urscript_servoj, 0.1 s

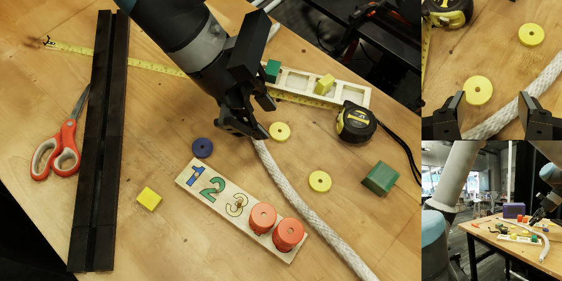R joints -205 -63 94 -89 -71 -152, 534 -11 66, -31 51 -80, 85 52 0, 46. Camera 780 149 538, -30 -35 -89, -75 67 -1
servoj([-3.5794, -1.1049, 1.6417, -1.5467, -1.2309, -2.6538])
rq_move(117)

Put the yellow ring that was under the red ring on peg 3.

servoj([-3.5962, -1.1061, 1.6503, -1.5172, -1.2561, -2.7162])
